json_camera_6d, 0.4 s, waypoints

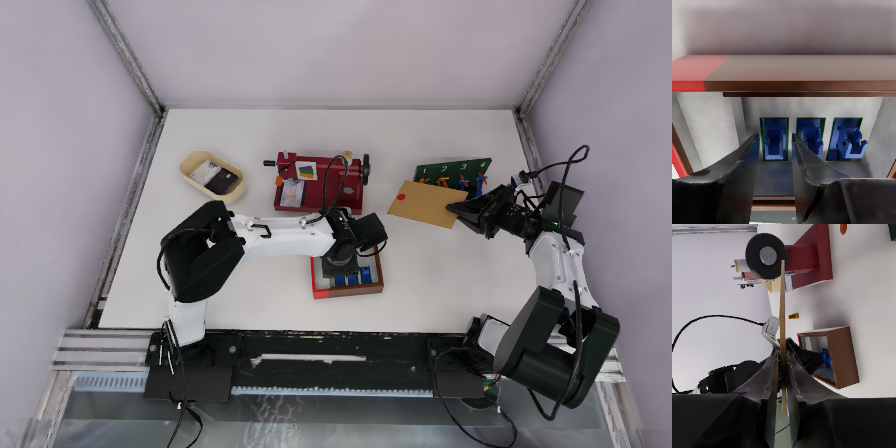R 258 -33 796, -66 -43 62, 31 59 75, 3. L 8 113 898, -2 19 98, 100 -8 3, 25. Camera 874, -1 -48 -88
{"right": {"position": [0.258, -0.033, 0.796], "rotation": [0.682, -0.686, 0.254, 0.314, 0.588, 0.745], "gripper": 0.003}, "left": {"position": [0.008, 0.113, 0.898], "rotation": [-0.085, -0.979, 0.186, 0.996, -0.080, 0.034], "gripper": 0.025}}

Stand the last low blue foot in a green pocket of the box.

{"right": {"position": [0.258, -0.033, 0.796], "rotation": [0.682, -0.686, 0.254, 0.314, 0.588, 0.745], "gripper": 0.000}, "left": {"position": [0.008, 0.103, 0.882], "rotation": [-0.084, -0.979, 0.186, 0.996, -0.079, 0.032], "gripper": 0.024}}
